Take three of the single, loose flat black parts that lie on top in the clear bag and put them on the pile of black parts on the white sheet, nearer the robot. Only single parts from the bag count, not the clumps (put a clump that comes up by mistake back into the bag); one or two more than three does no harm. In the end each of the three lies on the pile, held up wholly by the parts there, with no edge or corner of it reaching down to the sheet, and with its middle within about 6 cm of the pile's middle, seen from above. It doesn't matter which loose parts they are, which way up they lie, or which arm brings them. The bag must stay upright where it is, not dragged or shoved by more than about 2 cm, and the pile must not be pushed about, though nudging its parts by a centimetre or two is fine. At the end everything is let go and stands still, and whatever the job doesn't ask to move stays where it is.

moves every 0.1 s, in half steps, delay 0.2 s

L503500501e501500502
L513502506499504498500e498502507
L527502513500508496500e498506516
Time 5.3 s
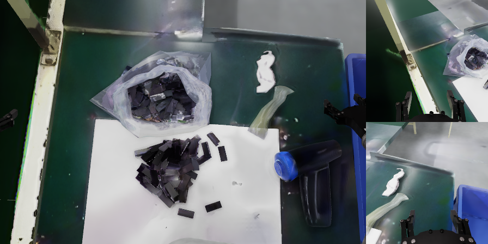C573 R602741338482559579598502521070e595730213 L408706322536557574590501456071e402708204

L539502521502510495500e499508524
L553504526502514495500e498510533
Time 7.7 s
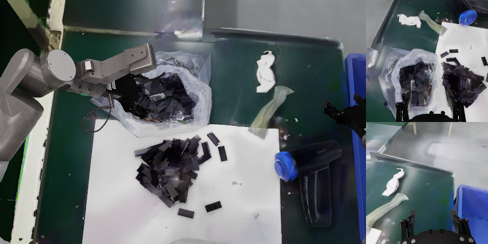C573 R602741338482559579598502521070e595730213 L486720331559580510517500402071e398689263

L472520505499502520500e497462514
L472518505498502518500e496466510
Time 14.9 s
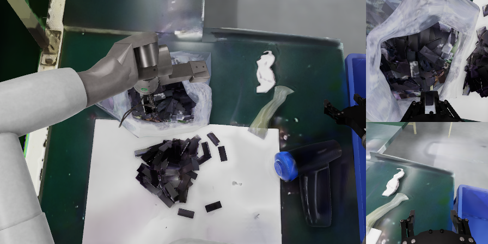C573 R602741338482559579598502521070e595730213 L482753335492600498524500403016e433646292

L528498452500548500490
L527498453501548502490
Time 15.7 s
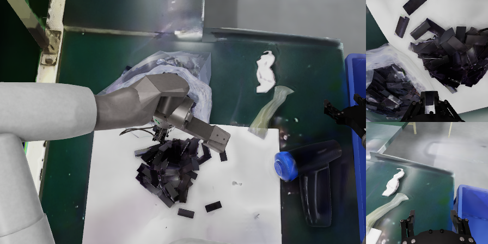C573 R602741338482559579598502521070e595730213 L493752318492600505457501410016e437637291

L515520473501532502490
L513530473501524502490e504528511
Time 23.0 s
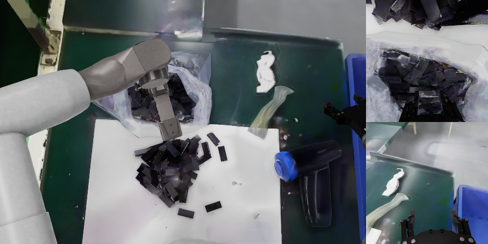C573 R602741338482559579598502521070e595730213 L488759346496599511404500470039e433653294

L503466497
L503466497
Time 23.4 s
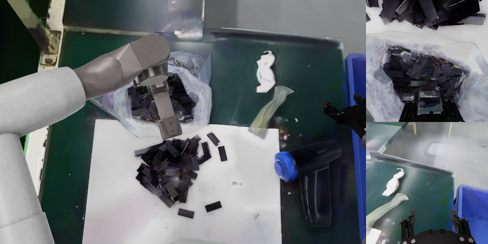C573 R602741338482559579598502521070e595730213 L488753346496599511405500470039e432650293

L502498499
hold
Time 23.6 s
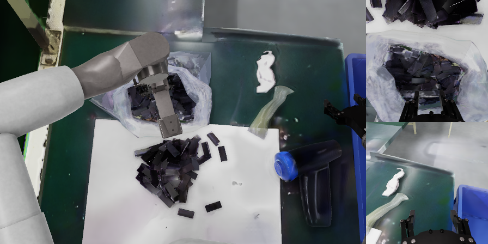C573 R602741338482559579598502521070e595730213 L488751346496599512404500470039e432649293

hold
L505498479500506500490
L508498460500512500490
L510500434500522500504
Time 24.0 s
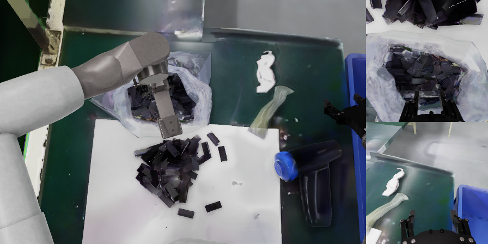C573 R602741338482559579598502521070e595730213 L488751345496599512404500471039e431649292

L510500416500526500500
L511502399500530500490
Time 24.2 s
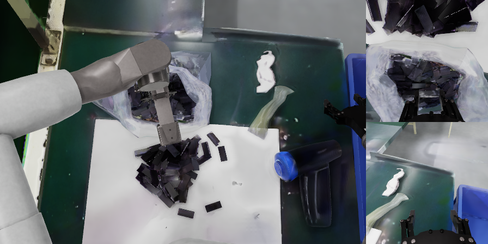C573 R602741338482559579598502521070e595730213 L489751340497599512403500477039e430648292

L514500393500532500490
L514500389498534501504
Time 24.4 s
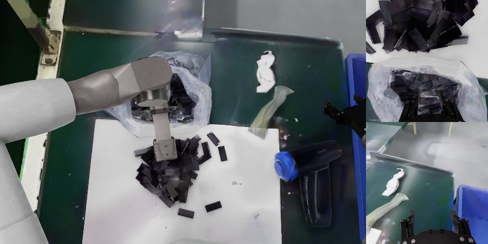C573 R602741338482559579598502521070e595730213 L490751331498599512401500486039e427646290

L515500391500534500500
L512506401500534500490
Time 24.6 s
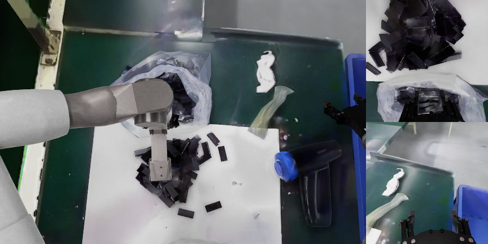C573 R602741338482559579598502521070e595730213 L491751323499599512400500495039e425645289

L511510408497536499490
L508522432498526501504e494518502
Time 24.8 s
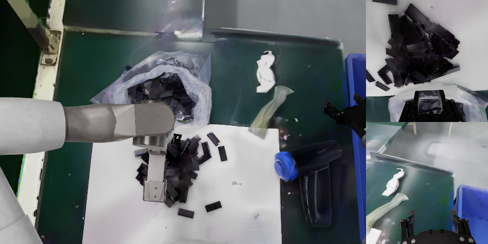C573 R602741338482559579598502521070e595730213 L493751310501599513401500510039e423643287

L505532453500514500500e499528509
L505534468497508499490
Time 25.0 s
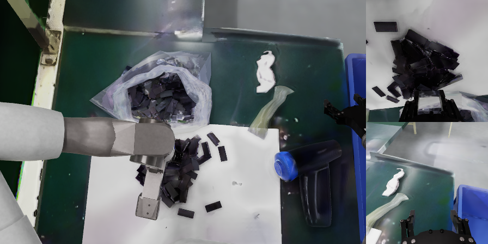C573 R602741338482559579598502521070e595730213 L494753302502599512402500522039e423643287

L501530476498508501490
L501526487498506501504
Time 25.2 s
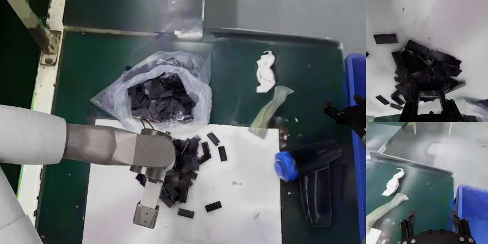C573 R602741338482559579598502521070e595730213 L495755298503599512403500526039e423646288

L500522489498506501500
L498516494500504500490
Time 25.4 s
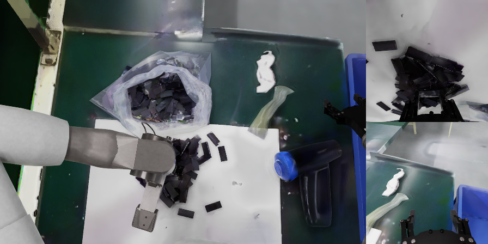C573 R602741338482559579598502521070e595730213 L495758296503599512404500528039e423647289

L500512494e492522501
L500508496500502500514e492518501
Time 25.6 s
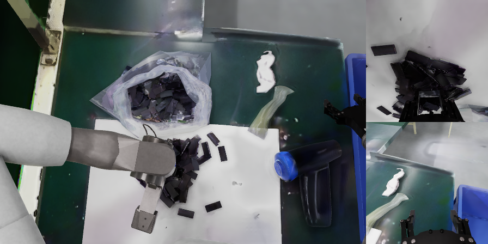C573 R602741338482559579598502521070e595730213 L495760296504599512405500530039e424649289

L502504495497500499510
L501502497500500500506
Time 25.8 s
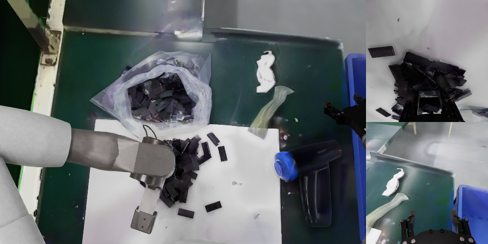C573 R602741338482559579598502521070e595730213 L495761296503599512405500530040e423650289

hold
hold
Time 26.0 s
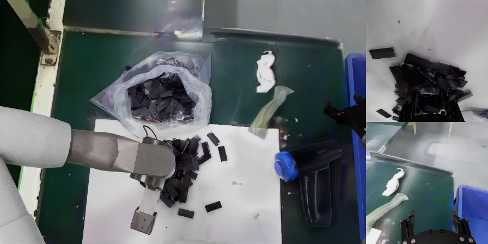C573 R602741338482559579598502521070e595730213 L495761295504599512405500531048e423651289

hold
hold
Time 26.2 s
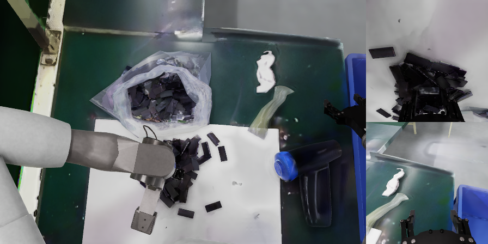C573 R602741338482559579598502521070e595730213 L495761295504599512405500531048e423651289

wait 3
L500478504
L500456506
L504444542499504498475
L506444571501506497475
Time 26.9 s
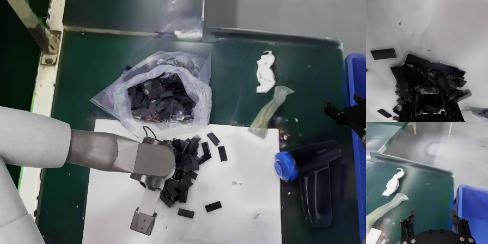C573 R602741338482559579598502521070e595730213 L495759295503599511405500531048e423650289

L508464607504502499484
L508488617502504499500
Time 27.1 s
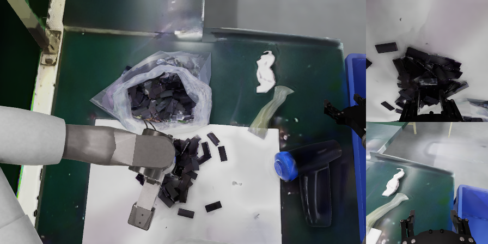C573 R602741338482559579598502521070e595730213 L495754298504599510406500534033e422647288

L507500622502504499500
L508502617502504499500
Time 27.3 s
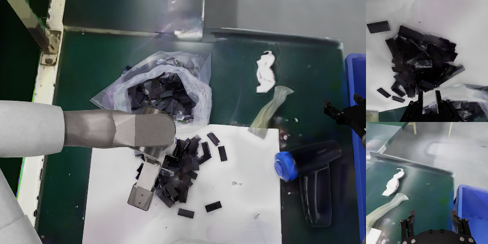C573 R602741338482559579598502521070e595730213 L496751309504599510406500535024e423645288

L506508601502504499500
L504512587500504500500e529534519
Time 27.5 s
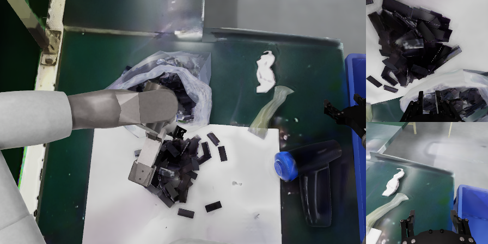C573 R602741338482559579598502521070e595730213 L497751321505599511407500538024e426646290

L503518561e523534515
L505520545
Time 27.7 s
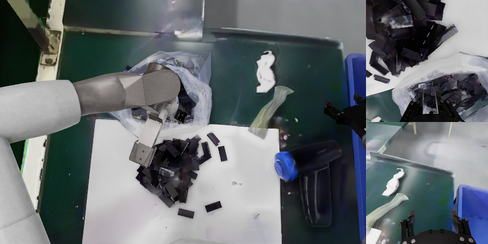C573 R602741338482559579598502521070e595730213 L497752331505599511408500540024e429649292

L505518528
L503516523
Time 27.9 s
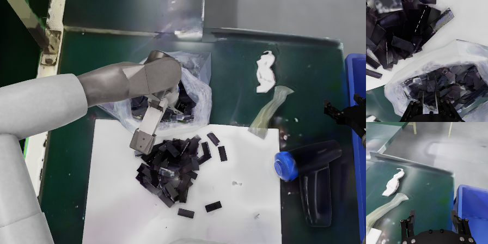C573 R602741338482559579598502521070e595730213 L497754336505599511409500540024e432652293

L503508512
L500502504
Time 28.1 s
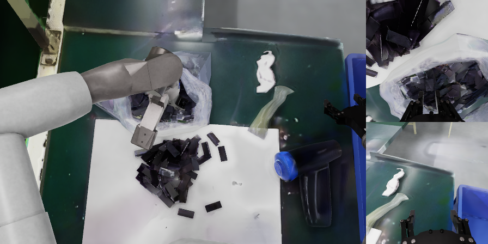C573 R602741338482559579598502521070e595730213 L498756339505599511408500540024e433654294

hold
hold
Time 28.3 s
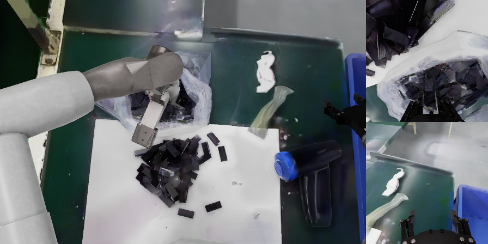C573 R602741338482559579598502521070e595730213 L498757340505599511408500540024e434654294

L501504502
L501510502
L501512502
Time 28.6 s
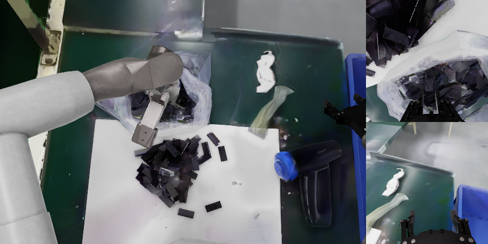C573 R602741338482559579598502521070e595730213 L498757340505599511408500540024e434655294

L501512502
L501512502
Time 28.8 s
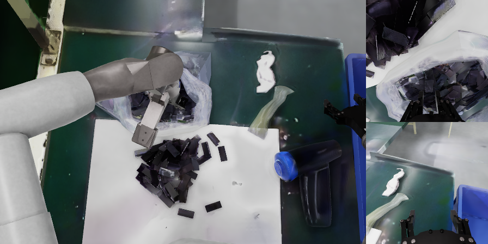C573 R602741338482559579598502521070e595730213 L498758340505599511408500540024e434655294

L501508502
L499508503
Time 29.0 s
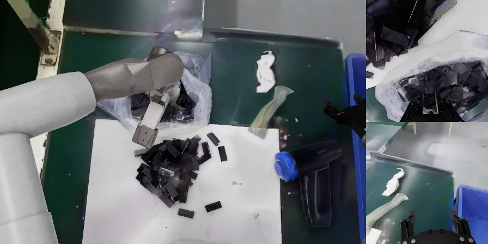C573 R602741338482559579598502521070e595730213 L498759340505599511408500540024e434656294

L499508503
L500510500
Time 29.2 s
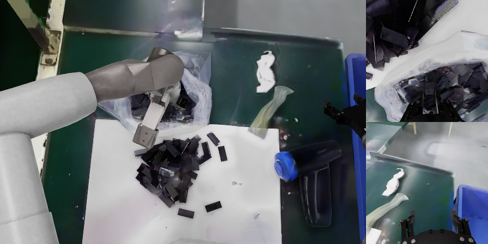C573 R602741338482559579598502521070e595730213 L498760340505599511408500540024e435656295

L501510502
L499508503
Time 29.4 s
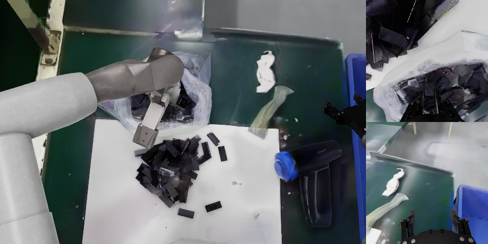C573 R602741338482559579598502521070e595730213 L498760340505599511408500540024e435657295

L499508503
L501508502
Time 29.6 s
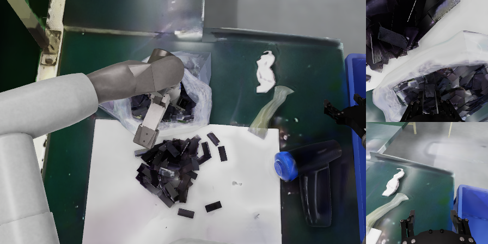C573 R602741338482559579598502521070e595730213 L498761340505599511408500540024e435657295

L500508500
L499508503
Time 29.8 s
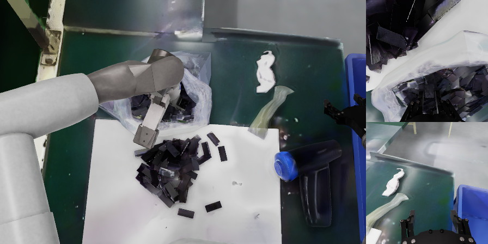C573 R602741338482559579598502521070e595730213 L498762341505599511408500540024e435658295

L499508503
L498506501
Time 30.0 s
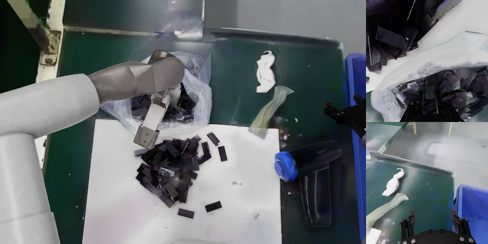C573 R602741338482559579598502521070e595730213 L498763341505599511408500540024e436658295

L500504500
L500502500502500499486
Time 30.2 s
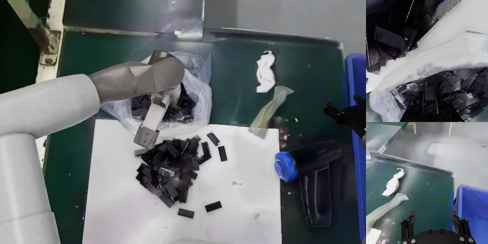C573 R602741338482559579598502521070e595730213 L498763341505599511408500540024e436659295

L499502503502500499486
L498500501500500500492
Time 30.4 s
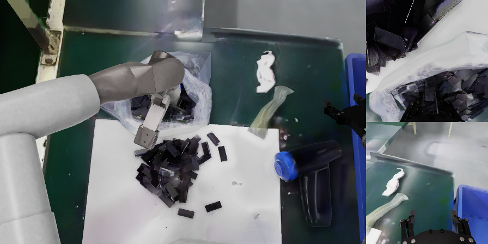C573 R602741338482559579598502521070e595730213 L498764341505599511408500540021e436659295

L498500501498500501494
L500500500500500500494
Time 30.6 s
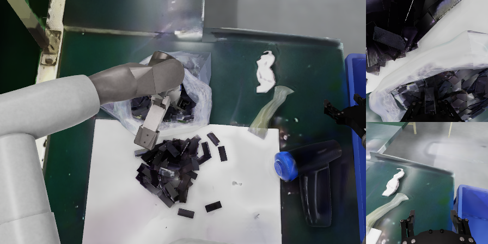C573 R602741338482559579598502521070e595730213 L498764341505599511409500540017e436659295

L500500500500500500494
hold
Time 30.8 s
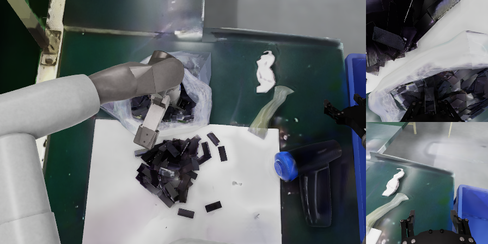C573 R602741338482559579598502521070e595730213 L498764341505599511408500540017e436659295

hold
hold
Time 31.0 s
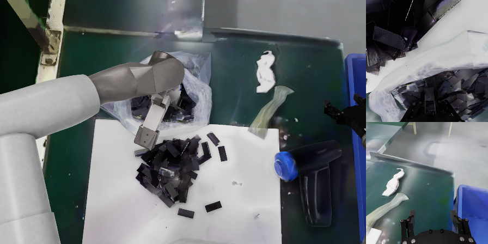C573 R602741338482559579598502521070e595730213 L498764341505599511409500540017e436659295

hold
L499488498
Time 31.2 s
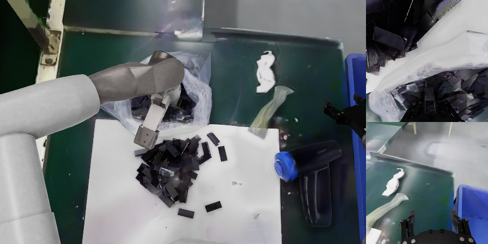C573 R602741338482559579598502521070e595730213 L498764341505599511409500540017e436659295

L499476498
L500474500
L500472500
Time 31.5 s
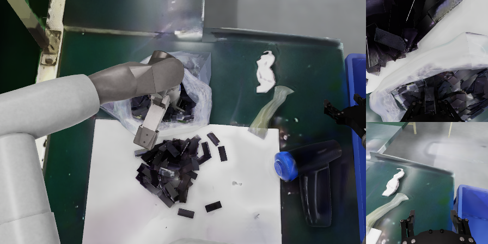C573 R602741338482559579598502521070e595730213 L498764340505599510408500540017e436659295

L501470497
L502466499
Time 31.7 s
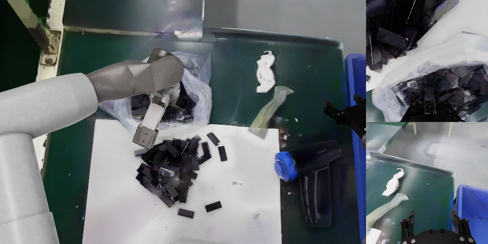C573 R602741338482559579598502521070e595730213 L498761340505599510408500540017e435657295

L502466499
L500466500
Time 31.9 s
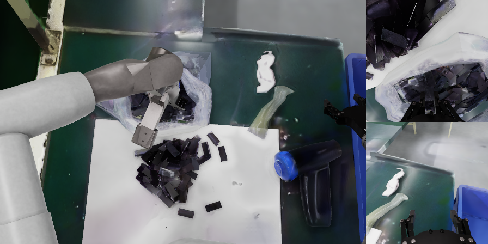C573 R602741338482559579598502521070e595730213 L498758340505599510408500540017e434655294

L501476502
L503488503
